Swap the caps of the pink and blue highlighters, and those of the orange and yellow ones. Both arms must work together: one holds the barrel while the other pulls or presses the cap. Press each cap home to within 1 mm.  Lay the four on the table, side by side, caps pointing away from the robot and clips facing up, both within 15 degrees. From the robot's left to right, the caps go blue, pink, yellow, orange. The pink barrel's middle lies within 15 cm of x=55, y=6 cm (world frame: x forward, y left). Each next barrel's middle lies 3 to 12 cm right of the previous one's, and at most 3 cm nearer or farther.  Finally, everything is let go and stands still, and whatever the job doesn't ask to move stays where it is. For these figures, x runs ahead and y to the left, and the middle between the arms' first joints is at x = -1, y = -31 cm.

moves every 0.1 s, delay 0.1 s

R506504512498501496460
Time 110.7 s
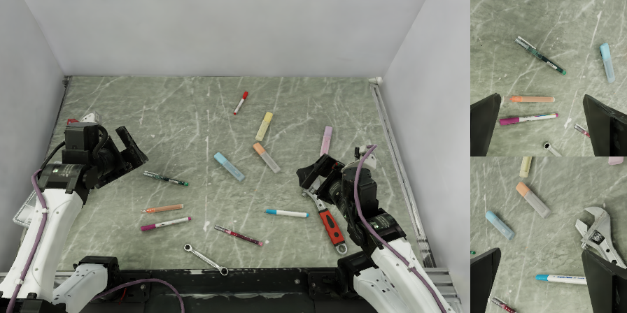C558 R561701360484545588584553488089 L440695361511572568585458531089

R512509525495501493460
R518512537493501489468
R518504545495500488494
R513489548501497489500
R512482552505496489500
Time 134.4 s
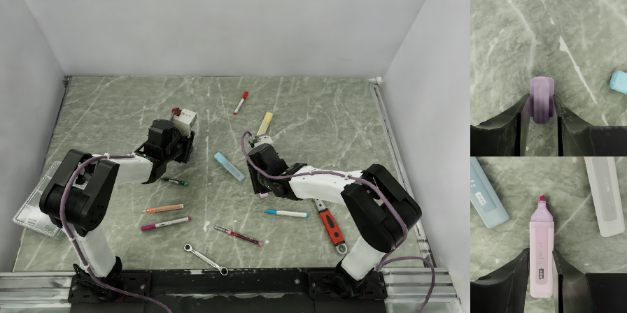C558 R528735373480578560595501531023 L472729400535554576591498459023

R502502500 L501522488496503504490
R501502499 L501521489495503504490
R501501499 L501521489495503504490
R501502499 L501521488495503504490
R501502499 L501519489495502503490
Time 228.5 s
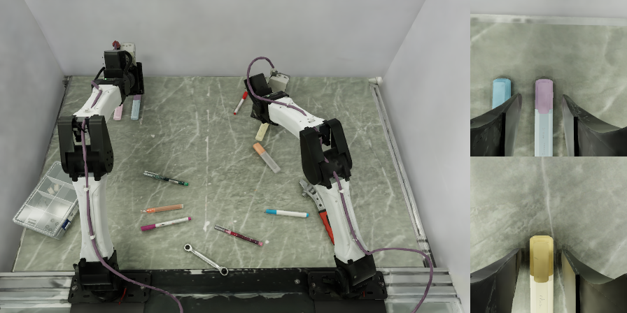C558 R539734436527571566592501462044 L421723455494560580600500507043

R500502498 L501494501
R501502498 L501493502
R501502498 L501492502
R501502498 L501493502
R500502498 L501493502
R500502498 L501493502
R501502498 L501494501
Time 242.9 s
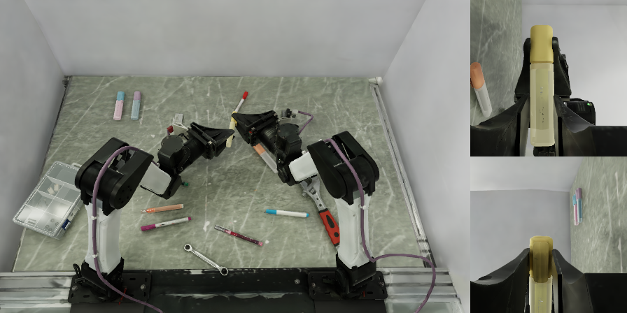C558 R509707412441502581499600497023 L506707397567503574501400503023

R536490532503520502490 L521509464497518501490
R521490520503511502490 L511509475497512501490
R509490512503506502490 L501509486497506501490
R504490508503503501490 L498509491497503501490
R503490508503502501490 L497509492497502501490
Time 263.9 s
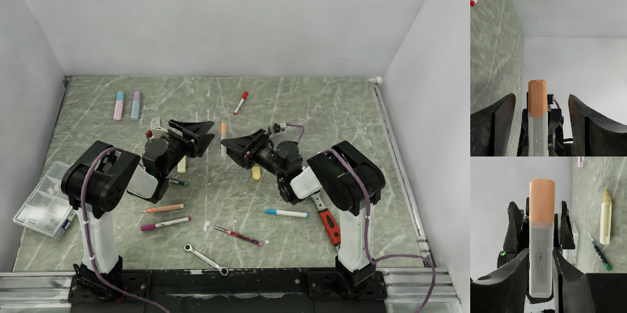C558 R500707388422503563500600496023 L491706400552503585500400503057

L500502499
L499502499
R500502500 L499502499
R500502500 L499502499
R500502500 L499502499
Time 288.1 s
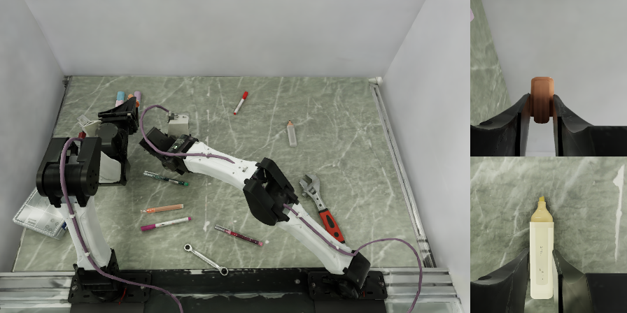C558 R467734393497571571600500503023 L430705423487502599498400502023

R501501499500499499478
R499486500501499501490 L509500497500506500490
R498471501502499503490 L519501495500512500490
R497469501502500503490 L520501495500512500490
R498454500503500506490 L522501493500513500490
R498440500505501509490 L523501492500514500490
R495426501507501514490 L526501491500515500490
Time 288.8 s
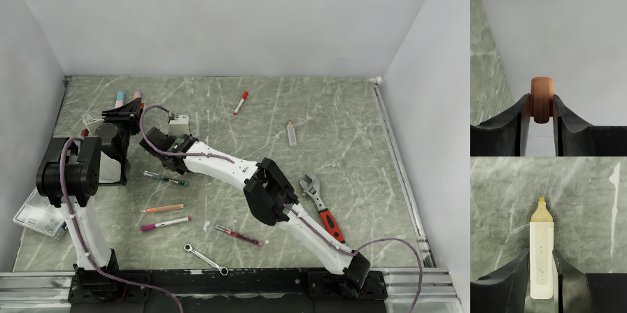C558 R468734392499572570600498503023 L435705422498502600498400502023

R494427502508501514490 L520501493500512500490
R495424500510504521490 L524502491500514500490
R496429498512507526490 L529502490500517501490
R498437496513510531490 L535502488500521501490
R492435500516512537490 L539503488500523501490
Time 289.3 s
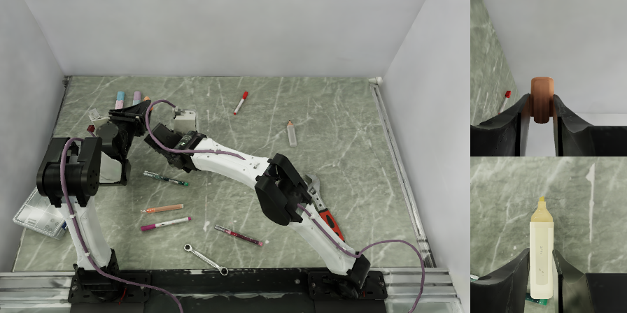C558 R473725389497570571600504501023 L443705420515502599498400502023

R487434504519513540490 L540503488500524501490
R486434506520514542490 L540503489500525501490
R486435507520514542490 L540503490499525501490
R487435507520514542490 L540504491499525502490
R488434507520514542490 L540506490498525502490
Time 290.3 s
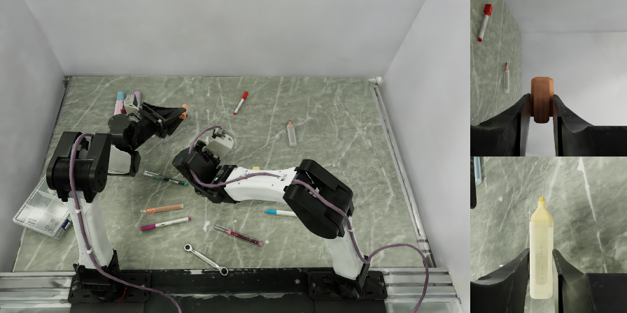C558 R478718382483546587580558485023 L471704413566500575499400501023

R498437503518515543490 L536510488498524503490
R499436502518515543490 L536511487498524503490
R500435502518515543490 L536512486498524503490
R503436501518514543490 L535511486498524503490
R505439500518514543490 L535511485498524503490
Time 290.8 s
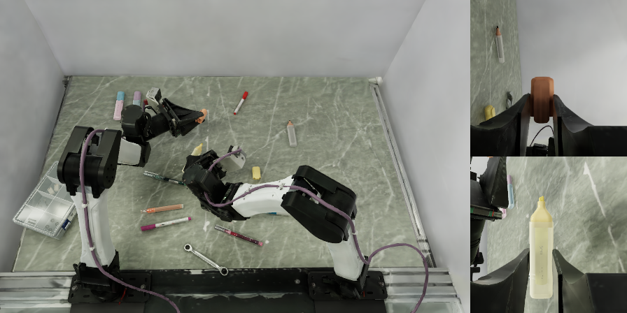C558 R480716380485529594557581484023 L485704409585500553500400500023

R508443500517515542490 L534511485497524503490
R510450499516515541490 L533512484497523503490
R511460499515514539490 L530513484497522503490
R511470499512512532490 L522513487497517502490
R512478502510509526490 L515512487497513502490
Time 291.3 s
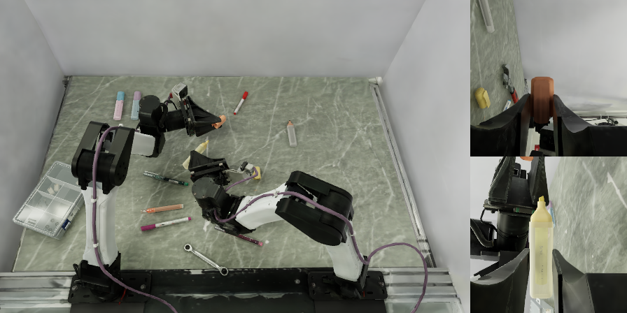C558 R483709378492511599525596491023 L498704404596501528501400499023

R513478504508507522490 L509511487497509502490
R512477505507506519490 L507509488497507502490
R511480506506505517490 L507509490498506502490
R510483506505504515490 L506508491498505502490
R510485506505504514490 L505508492498505502490
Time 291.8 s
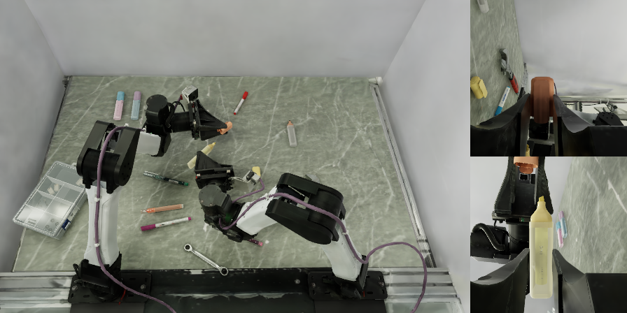C558 R486709378497505600512599495023 L502705399598502518502400500023

R510486506505504513490 L505507492498504502490
R510486507505504513490 L505507492498504502490
R508485507504503512490 L504506493499503501490
R506483506504502511490 L503505495499503501490
R504481505504502510490 L501505497
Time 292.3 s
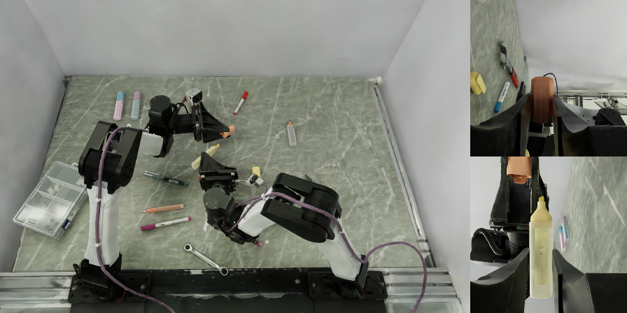C558 R489711379499504600508600496023 L504705397599503513503400501023

R502481505504502509490 L500505498
R502483504503501509490 L500505499
R502483504503501508490 L500505499
R501485504503501507490 L500505500
R500487503502501506490 L500505500
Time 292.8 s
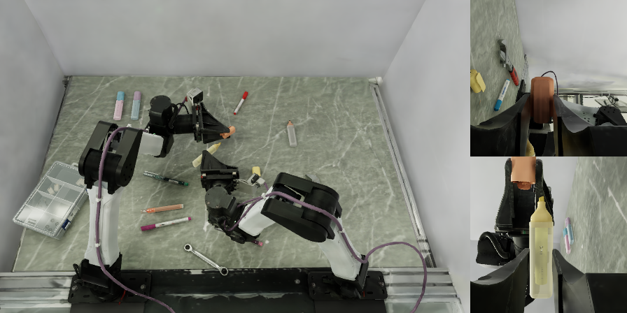C558 R490709379500503600504600497023 L504705396599503512503400500023

R499489501502500505490 L500504500
R499491501501500503490 L500503501
R498492501 L500503501
R498494501 L500502501
R498494501
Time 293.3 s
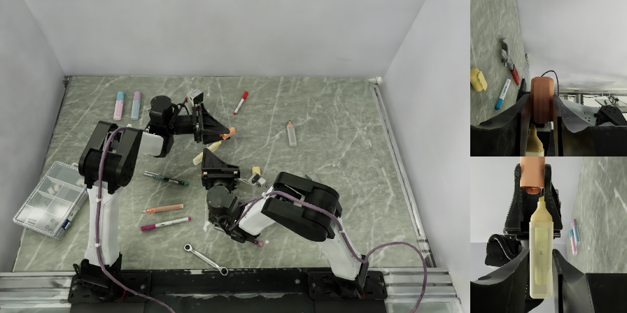C558 R490708380501501600500600499023 L504706396599503512503400501023

R498494501
R498494501
R499495500
R499497500
hold
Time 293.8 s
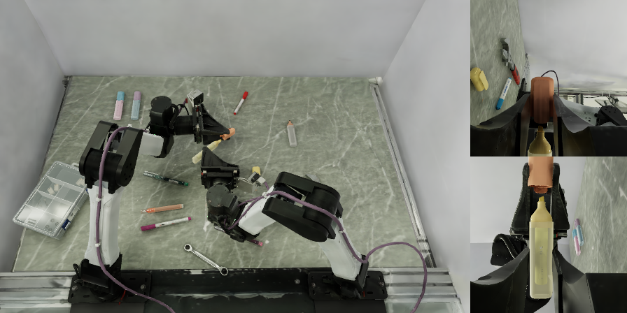C558 R490706380501501600499600499023 L504707396599504512503400502023

hold
R500503500
R500503500
R500502500
hold
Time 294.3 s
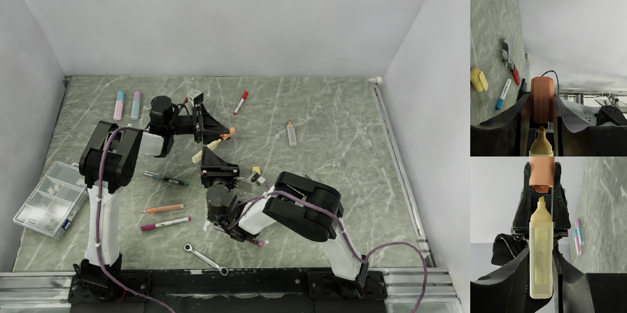C558 R490706380501501600499600499023 L504707396599504512503400502023

hold
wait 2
R503501502
R505501505500502500490
R507501507
R508501508500503500490
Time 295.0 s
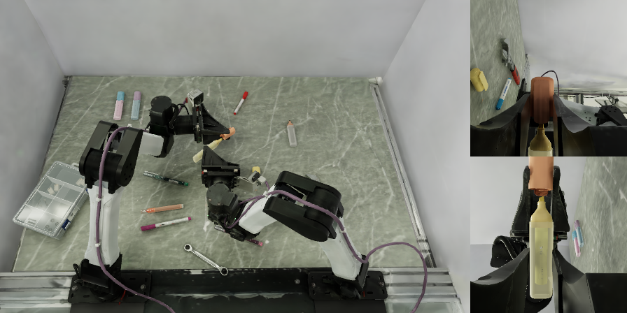C558 R491706381502501600499600499023 L504707396599504512503400502023

R508501508
R508501508500502500490
R507501507500502500490
R507501506
R505501504500502500490
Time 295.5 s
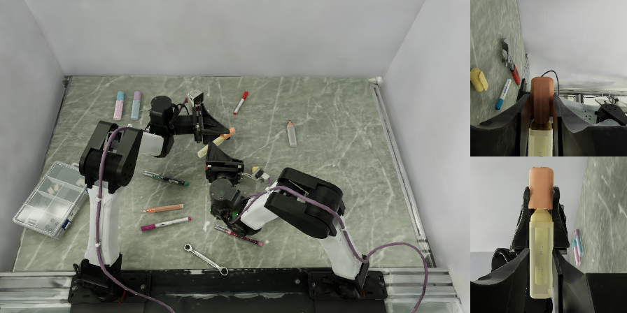C558 R494706384505501600499600499023 L504707396599504512503400501023

R507501505
R509501507500503500490
R509501507500503500490
R507501505
R506501503
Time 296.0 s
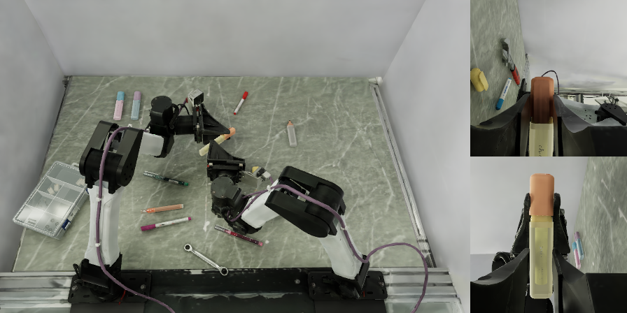C558 R495706385506501600499600499023 L504707396599504512503400502023

R506501503
R506501503
R505501503
R505501502
R505501502
R505501502
R504501501
R504501501
R504501501 L500500498
R504501501
R503501501
R503502501
R503502501
R503502501
R503502500
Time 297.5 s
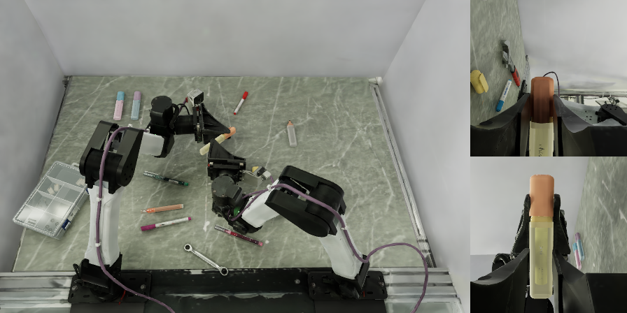C558 R495706386506501600499600499023 L504707396599503513503400501023

R503501500
R503501500
R503502500
R503501500
R503502500
R502501501
R502501501
R502501501
R514502506499507499490 L498501493499503500490
R527503511499513499490 L495502488498506500490
R539504514499519498490 L492502483498509500490
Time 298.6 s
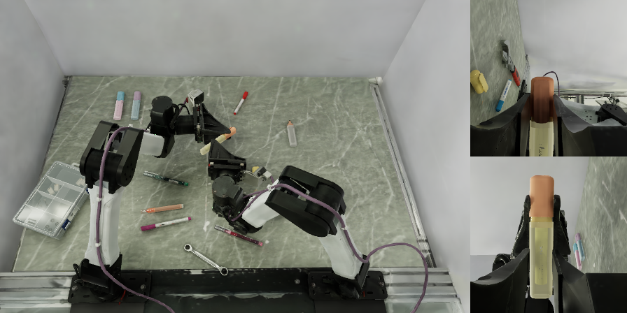C558 R495706386507501600498600500023 L505707396599503512503400501023

R550505517499524498490 L490503478497512500490
R560506519499528498490 L488503474496515500490
R570506520498533498490 L485504470496517500490
R568506519498532498490 L485504470496517500490
R567506518498532498490 L486504470496517500490
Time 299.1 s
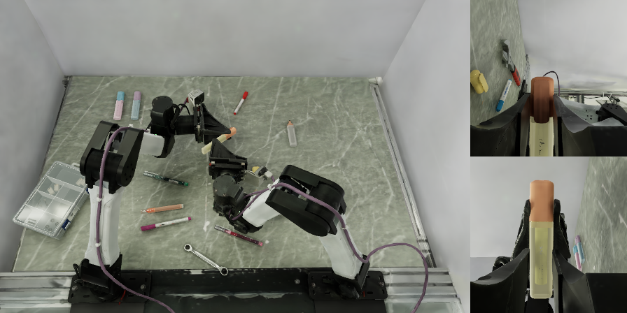C558 R496706387508501600498600499023 L505707396599504512503400501023

R566506518498532497490 L485503470496517500490
R566506518499532497490 L485503470496517500490
R554505515499526497490 L488502475496514500490
R541504512499520498490 L491502480497511500490
R542504513499520498490 L491502480497511500490
R533503510499516498490 L493501484498509500490
R525503508499513498490 L494501487498507500490
R519502506499510498490 L496500489498506500490
R520502506499510498490 L496500489498506500490
R515502505499508498490 L497500491498504500490
R511502503500506498490 L497500493499504500490
R508502502500505498490 L498500494499503500490
R506501501500504498490 L498500495
R503501500500503499490 L499499496499502500490
R500501499500501499490 L499499497499501500490
R498501498500500499490 L500499498
R497501498
R497501498
R497501498
R497501498
R497501498
R498501498
R498501498
R497501498
R497501498
R497501498500500499522
R497501498500500499522
R498501498500500499521
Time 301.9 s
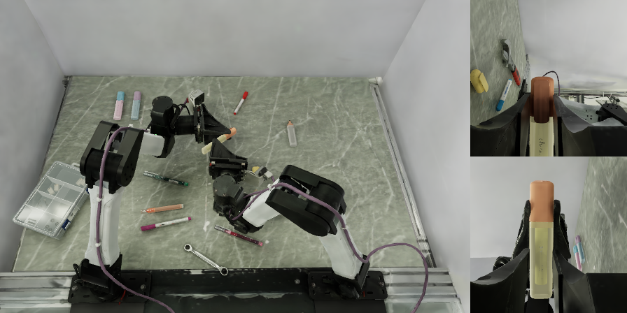C558 R498706387510501599498600499033 L505707395599504510503400501023

R487501494500495498500 L500500504500497500490
R480501491500491499500 L501500507500495500490
R479500490500491499500 L501500508500495500490
R483501492500492499500 L501500507500495500490
R488501496500494499500 L500500506501496500490
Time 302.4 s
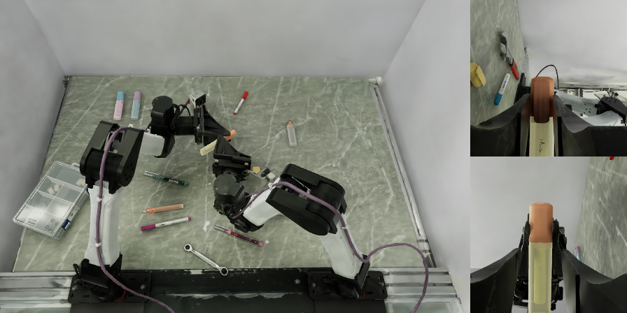C558 R499706387514501599498600500044 L505707394600503508503400502023

R493501499500496499500 L500500504501497500490
R509501494498497496500 L491501513503496505490
R523502486497496493500 L482502523505495509490
R535503491494494487500 L474503532507492516490
R539495500493492484500 L468498537511490520490
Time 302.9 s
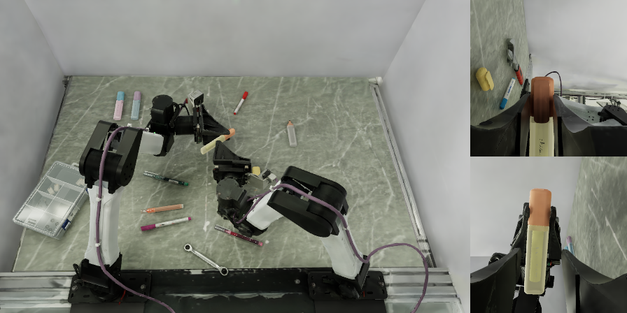C558 R500709384506503600505600497044 L503709398599508513508400503023

R534492512492491482500 L468497534512490523490
R535499518490490478500 L470499529512491525490
R530509517488488474500 L472504526511492526490
R528516515487486472500 L471507524510492526490
R527517514486486471500 L469507524510491527490
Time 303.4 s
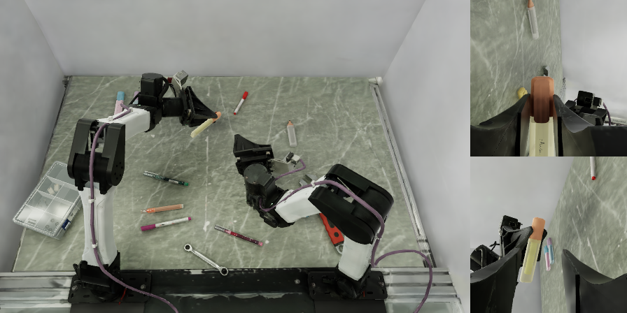C558 R514705389498511599525596490044 L492710413591530530534406493023

R528517514486486471500 L468505525511491527490
R527517514486486471500 L468504527511491527490
R527514515487486472500 L468503527511491526490
R525509517487486473500 L467504528511490526490
R524502518489485475500 L466507529510490526490
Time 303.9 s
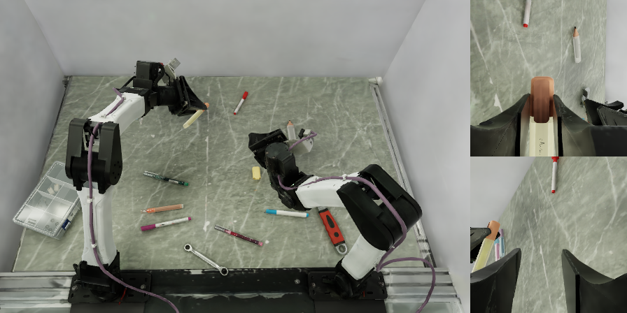C558 R527712396490529595557580481044 L482711424573551545561422488023

R524498519490485475500 L466509530510490526490
R525499518490486475500 L466510531510490527490
R526500518489486475500 L466515531509490527490
R527502518489486475500 L466519530508489527490
R529506518488487474500 L467519530508489527490
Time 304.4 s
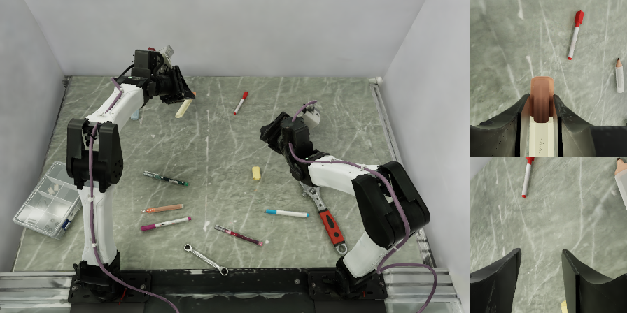C558 R536712404486544589580558484044 L471712435549562562583445489023

R531513517487487473500 L467517531509489527490
R531517516486487473500 L468515533510490527490
R532516516486487473500 L470514533510490527490
R533514517487488473500 L472515534511491527490
R534514518488488473500 L472516535512490527490
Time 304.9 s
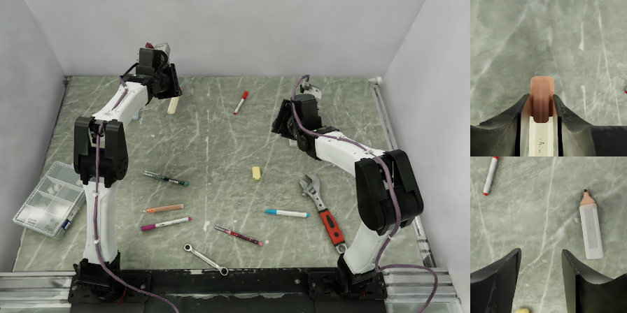C558 R546715412488559580595530492044 L459718445519567572596473499023

R530520514489490477500 L475520532511492524490
R526524510491492481500 L479522528510493520490
R521525506493494485500 L484519523509495515490
R517520506495496488500 L488514520508497512490
R513507508498498493500 L493506516507498508490
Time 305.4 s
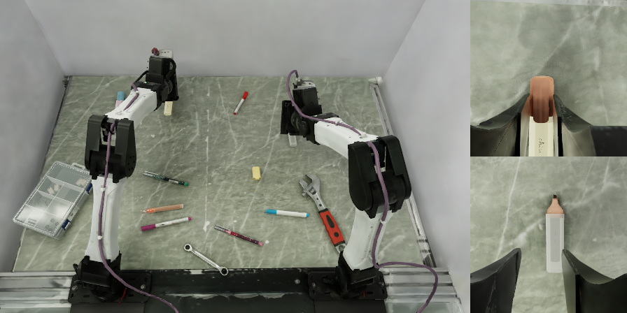C558 R554724416494571570600505503044 L451728453497563577600497507023

R511498510501500496500 L497506512506500506490
R509492509502502498500 L500508509504501504490
R507492509502502499500 L502510507503501503490
R506492509502503499500 L502515504501501502490
R506492508502503500500 L502518502
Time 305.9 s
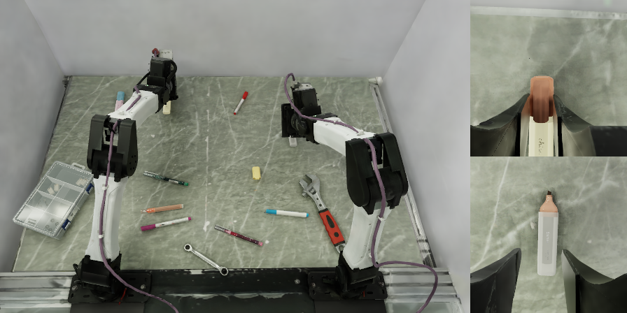C558 R555726417495573569600501506044 L449729456492559581600501509023

R506494506501503500500 L502519501
R505499503 L502519501
R503501500 L502518500
L501517499500502503490
L501515499499502503490
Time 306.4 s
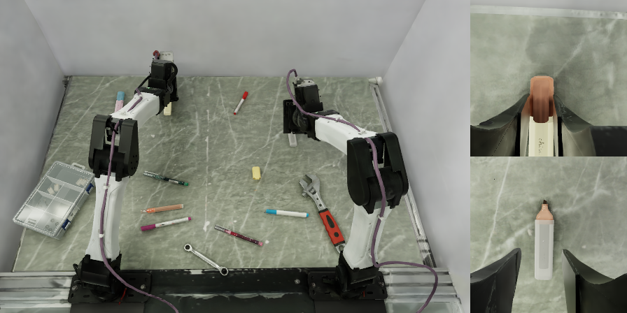C558 R557724419496572570600501505044 L449732457492558581600501509023

L501513499499502503490
L502509500
L502509500
L502508500
L502506500
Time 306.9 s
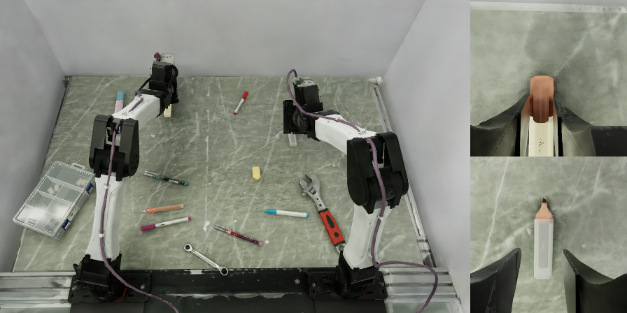C558 R557724419496572569600501505044 L449734457492558581600502508023

L501503499
hold
hold
hold
L499501499500499499518
L499501499500499499518
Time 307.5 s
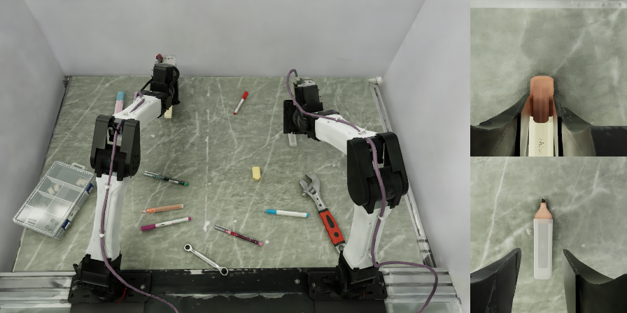C558 R557724419497572569600501504044 L450735457492558581600503507023

L499500499500499499517
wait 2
L500501498
hold
L500483501501500499500
L501466503503500499500
L502443504506500498500
L503419506509500498500
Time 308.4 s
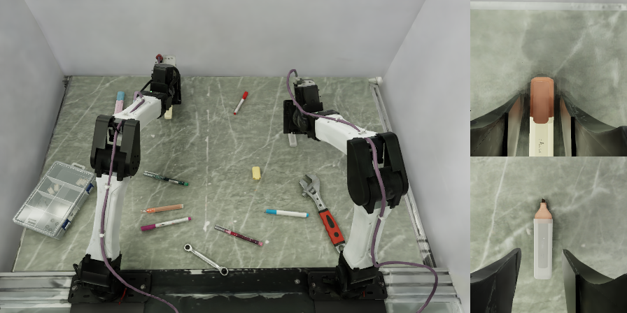C558 R557724419497572569600501504044 L449735457492558581600503507040

L503420508510500498500
L504425511512500497500
L515427496510500497500
L526431480507500497500
L535439469505500497500
